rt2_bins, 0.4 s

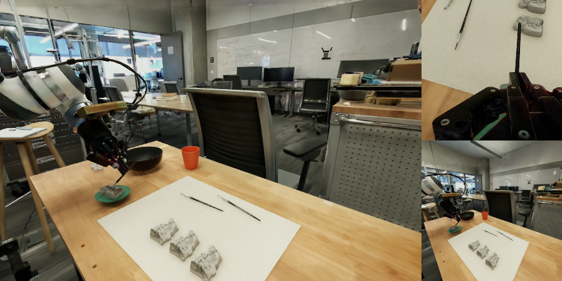R 477 96 124, 20 -66 -73, -95 -30 0, 4. Camera 240 -468 387, 70 64 -31, 67 -74 -2

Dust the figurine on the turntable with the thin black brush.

0 129 120 127 131 128 120 255
